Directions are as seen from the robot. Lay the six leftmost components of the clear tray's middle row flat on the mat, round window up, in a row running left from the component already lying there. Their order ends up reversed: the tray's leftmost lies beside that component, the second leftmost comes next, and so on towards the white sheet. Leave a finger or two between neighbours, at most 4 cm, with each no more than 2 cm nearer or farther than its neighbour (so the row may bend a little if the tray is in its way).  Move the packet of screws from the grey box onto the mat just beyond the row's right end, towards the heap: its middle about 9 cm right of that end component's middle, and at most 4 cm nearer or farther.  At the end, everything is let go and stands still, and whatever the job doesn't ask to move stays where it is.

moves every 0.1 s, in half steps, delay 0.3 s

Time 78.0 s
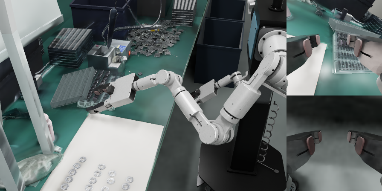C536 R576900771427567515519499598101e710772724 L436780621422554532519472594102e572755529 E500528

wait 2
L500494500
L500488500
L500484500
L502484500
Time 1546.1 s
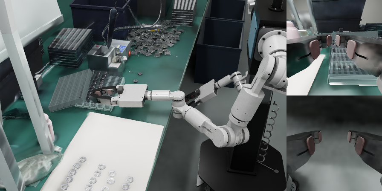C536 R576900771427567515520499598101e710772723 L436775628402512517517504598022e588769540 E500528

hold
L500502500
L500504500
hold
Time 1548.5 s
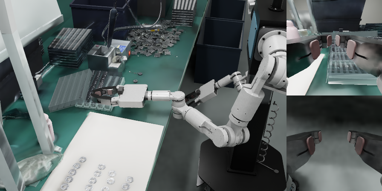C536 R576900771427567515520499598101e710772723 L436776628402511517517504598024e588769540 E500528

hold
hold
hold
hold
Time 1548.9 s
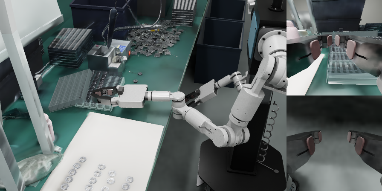C536 R576900771427567515520499598101e710772723 L436776628402511517517504598023e588770540 E500528

hold
hold
hold
hold
hold
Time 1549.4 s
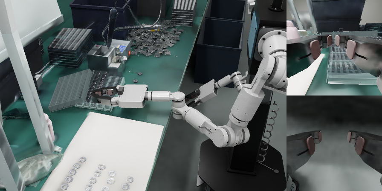C536 R576900771427567515520499598101e710772723 L436776628402511517517504598022e588770540 E500528

hold
hold
hold
hold
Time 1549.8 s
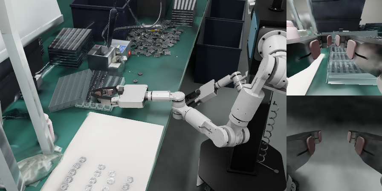C536 R576900771427567515520499598101e710772723 L436776628402511517517504598023e588770540 E500528

hold
hold
hold
hold
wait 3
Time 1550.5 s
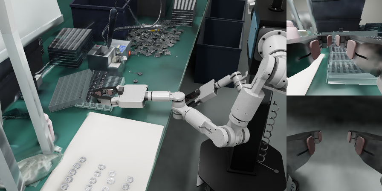C536 R576900771427567515520499598101e710772723 L436776628402511517517504598024e588770540 E500528

hold
hold
hold
hold
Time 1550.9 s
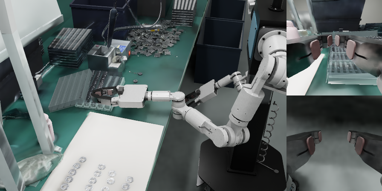C536 R576900771427567515520499598101e710772723 L436776628402511517517504598024e588770540 E500528

hold
hold
hold
hold
hold
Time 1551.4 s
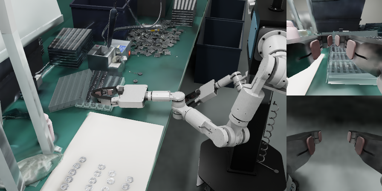C536 R576900771427567515520499598101e710772723 L436776628402511517517504598022e588770540 E500528

hold
hold
hold
hold
hold
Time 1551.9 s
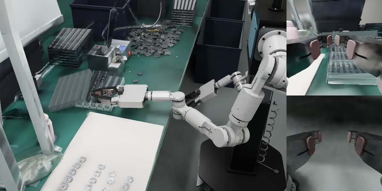C536 R576900771427567515520499598101e710772723 L436776628402511517517504598022e588770540 E500528

hold
hold
hold
hold
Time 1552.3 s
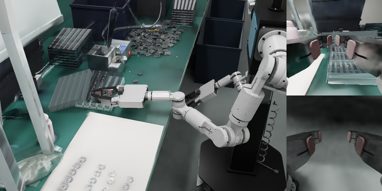C536 R576900771427567515520499598101e710772723 L436776628402511517517504598024e588770540 E500528

hold
hold
hold
hold
hold
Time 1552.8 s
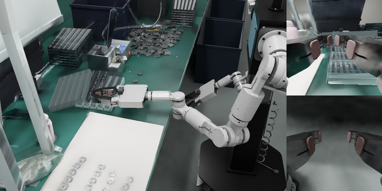C536 R576900771427567515520499598101e710772723 L436776628402511517517504598023e588770540 E500528

hold
hold
hold
hold
hold
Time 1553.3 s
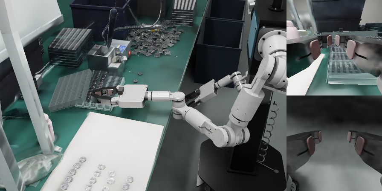C536 R576900771427567515520499598101e710772723 L436776628402511517517504598022e588770540 E500528

hold
hold
hold
hold
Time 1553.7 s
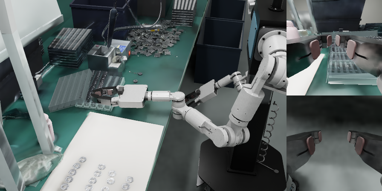C536 R576900771427567515520499598101e710772723 L436776628402511517517504598024e588770540 E500528

hold
L500498498
L497498496
hold
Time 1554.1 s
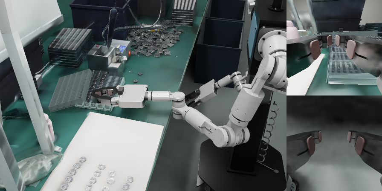C536 R576900771427567515520499598101e710772723 L436776628402511517517504598024e588770540 E500528

hold
hold
L498498500
hold
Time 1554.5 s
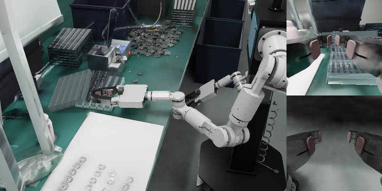C536 R576900771427567515520499598101e710772723 L436777628402511517517504598023e588769540 E500528

L500500500
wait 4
L500500502
L498498502
L498498502500500500495
L500498500500500500495
hold
L500500500
L498502502
hold
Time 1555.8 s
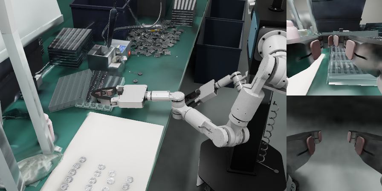C536 R576900771427567515520499598101e710772723 L435777628402511517517504598017e588769540 E500528

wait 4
L500496498
L501492496
L502488498500500500506
L500486500500500500506
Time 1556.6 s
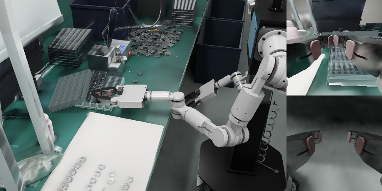C536 R576900771427567515519499598101e710772723 L435777628402511517517504598017e588769540 E500528

L500492498500500498510
L501496496499500494511
L501496494499500494500
L499496496501500494505
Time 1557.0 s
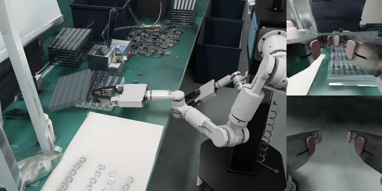C536 R576900771427567515519499598101e710772723 L435776627402514517517504598029e588769540 E500528

L499498496501500494505
L500498498
L502500500
L502502500
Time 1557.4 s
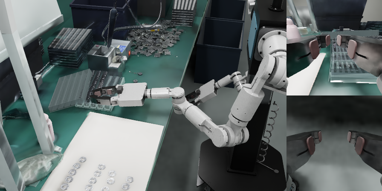C536 R576900771427567515519499598101e710772723 L436776627403518517518503598034e588769540 E500528

L500504502
L500502500500500500505
hold
hold
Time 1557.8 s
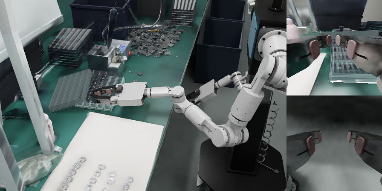C536 R576900771427567515519499598101e710772723 L436776626403518517518503598030e587769539 E500528

hold
hold
hold
L500500500500500500505
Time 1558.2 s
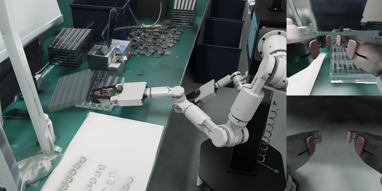C536 R576900771427567515519499598101e710772723 L436776626403518517518503598026e587769539 E500528

hold
hold
hold
L500500500500500500505
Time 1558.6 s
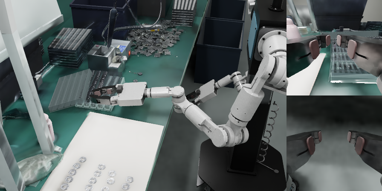C536 R576900771427567515519499598101e710772723 L436776626403518517518503598029e587769539 E500528

L500500500500500500505
hold
hold
hold
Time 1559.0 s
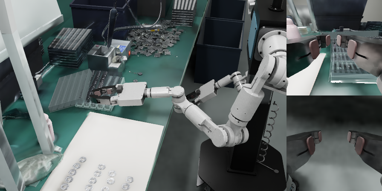C536 R576900771427567515519499598101e710772723 L436776626403518517518503598033e587769539 E500528

L500500500500500500506
L500500500500500500505
hold
hold
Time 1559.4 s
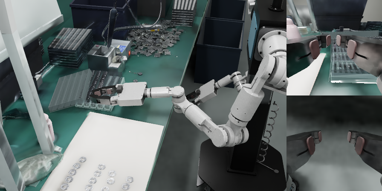C536 R576900771427567515519499598101e710772723 L436776626403518517518503598034e587769539 E500528

hold
L500498500500500500506
L500500500500500500506
hold
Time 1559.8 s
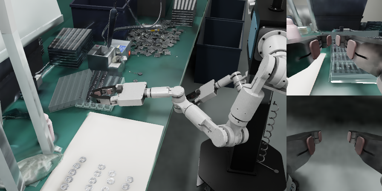C536 R576900771427567515519499598101e710772723 L436776626403518517517503598028e587769539 E500528

hold
hold
hold
L500500500500500500505
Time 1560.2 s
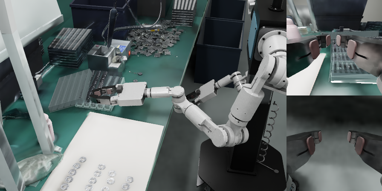C536 R576900771427567515519499598101e710772723 L436776626403518517517503598026e587769539 E500528

hold
hold
hold
L500500500500500500505
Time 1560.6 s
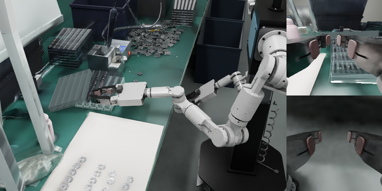C536 R576900771427567515519499598101e710772723 L436776626403518517517503598032e587769539 E500528

L500500500500500500506
hold
hold
hold
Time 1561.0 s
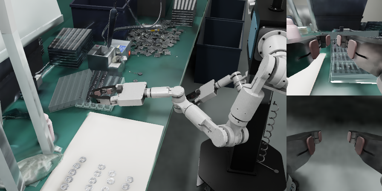C536 R576900771427567515519499598101e710772723 L436776626403518517517503598033e587769539 E500528

L500500500500500500505
L500500500500500500505
hold
hold
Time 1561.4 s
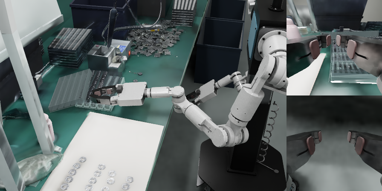C536 R576900771427567515519499598101e710772723 L436776626403518517517503598034e587769539 E500528

hold
hold
L500500500500500500506
hold
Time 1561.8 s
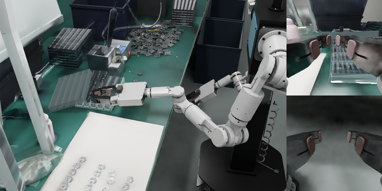C536 R576900771427567515519499598101e710772723 L436776626403518517517503598026e587769539 E500528

hold
hold
hold
L500500500500500500506
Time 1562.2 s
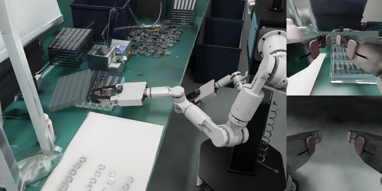C536 R576900771427567515519499598101e710772723 L436776626403518517517503598026e587769539 E500528

hold
hold
hold
hold
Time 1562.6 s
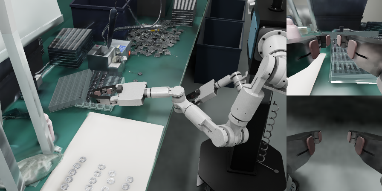C536 R576900771427567515519499598101e710772723 L436776626403518517517503598033e587769539 E500528

L500500500500500500506
L500500500500500500505
hold
L500502500
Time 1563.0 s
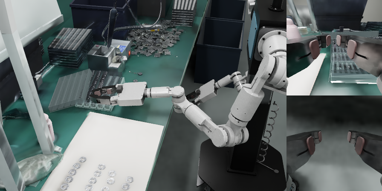C536 R576900771427567515519499598101e710772723 L436776626403518517517503598034e587769539 E500528

L500504500
L498504500500500500506
L498504500500500500506
L500504500
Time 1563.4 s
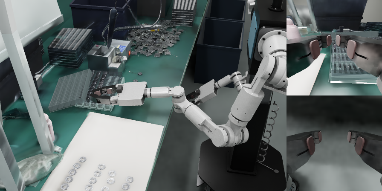C536 R576900771427567515519499598101e710772723 L436775627403518517518502598028e587769539 E500528

L500504500
L498506500
L498506500500500500506
L500504500500500500505
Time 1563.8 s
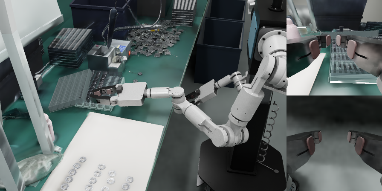C536 R576900771427567515519499598101e710772723 L435776627403518517518502598025e587769539 E500528

L500504500
L500506500
L500504500
L500502500500500500505
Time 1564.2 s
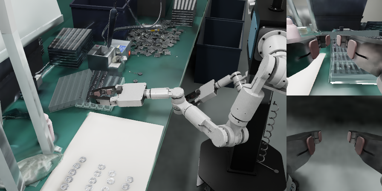C536 R576900771427567515519499598101e710772723 L435777626403517517518503598030e587769539 E500528

hold
hold
hold
hold
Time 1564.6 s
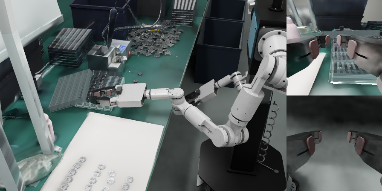C536 R576900771427567515519499598101e710772723 L435777626403517517517502598033e587769539 E500528

hold
hold
hold
hold
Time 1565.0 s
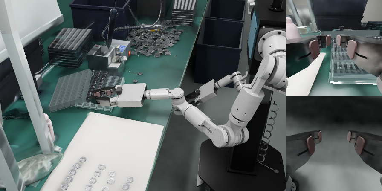C536 R576900771427567515519499598101e710772723 L435777626403517517517502598032e587769539 E500528

hold
hold
hold
hold
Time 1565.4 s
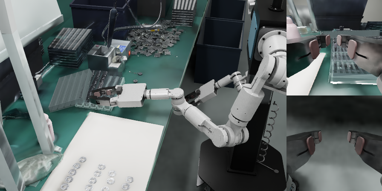C536 R576900771427567515519499598101e710772723 L435777626403517517517502598034e588769539 E500528

hold
hold
hold
hold
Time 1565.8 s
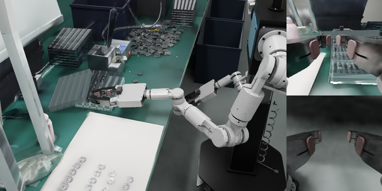C536 R576900771427567515519499598101e710772723 L435777626403517517518502598028e588769539 E500528

hold
hold
hold
hold
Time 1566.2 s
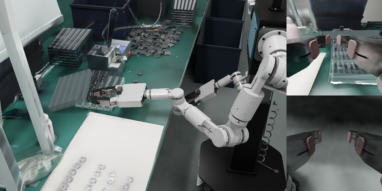C536 R576900771427567515519499598101e710772723 L435777626403517517517502598035e588769539 E500528

hold
hold
hold
hold
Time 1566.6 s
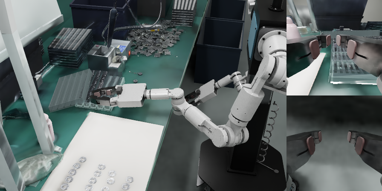C536 R576900771427567515519499598101e710772723 L435777626403517517517502598028e588769539 E500528

hold
hold
hold
hold
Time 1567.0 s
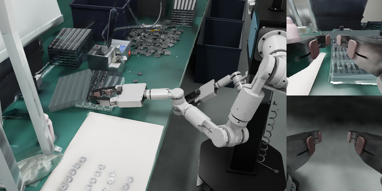C536 R576900771427567515519499598101e710772723 L435777626403517517517502598034e588769539 E500528

hold
hold
L500500500500500500505
hold
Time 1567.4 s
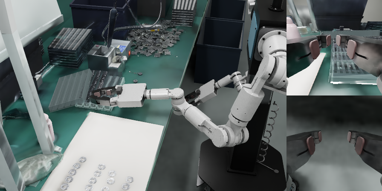C536 R576900771427567515519499598101e710772723 L435777626403517517517502598029e588769539 E500528

hold
hold
hold
hold
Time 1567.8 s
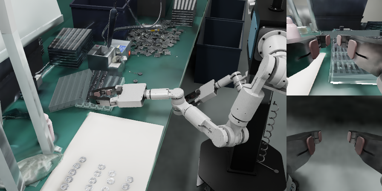C536 R576900771427567515519499598101e710772723 L435777626403517517517502598032e588769539 E500528

L500500500500500500505
hold
hold
hold
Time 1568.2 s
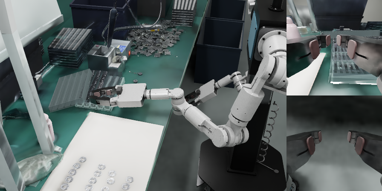C536 R576900771427567515519499598101e710772723 L435777626403517517517502598035e588769539 E500528

hold
hold
hold
hold
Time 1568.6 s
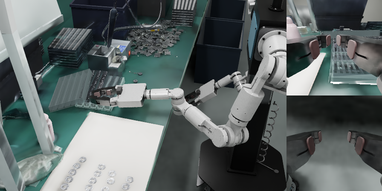C536 R576900771427567515519499598101e710772723 L435777626403517517517502598028e588769539 E500528

hold
hold
hold
hold
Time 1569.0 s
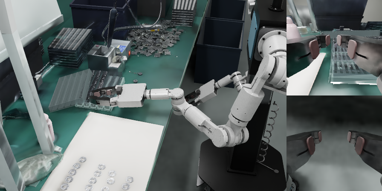C536 R576900771427567515519499598101e710772723 L435777626403517517517502598035e588769539 E500528

hold
hold
hold
hold
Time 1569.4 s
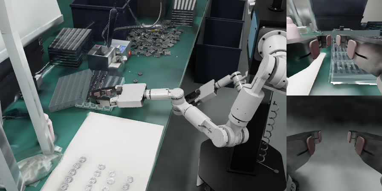C536 R576900771427567515519499598101e710772723 L435777626403517517517502598030e588769539 E500528

hold
L498498500500500500495
hold
L500498498
